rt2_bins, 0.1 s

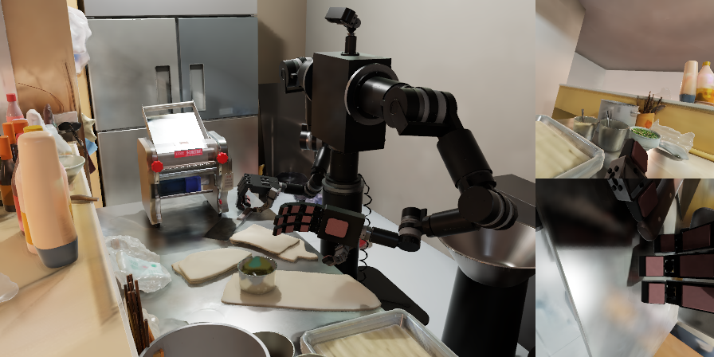R 319 -301 18, 75 55 -36, 57 -82 -4, 25, tips -24 92 160, -27 136 163, -40 133 119, -37 152 94. L 345 486 207, 76 1 -65, -65 0 -76, 122, tips -34 -91 164, 69 -223 214, 65 -250 188, 61 -267 155. Camera 948 1676 922, -32 -88 -34, -94 34 0

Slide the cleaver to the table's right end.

0 127 129 128 128 128 126 203 128 128 128 128 128 128 128 128 128 128 128 128 128 128 128 128 128 128 0 128 128 128 128 128 128 128 128 128 128 128 128
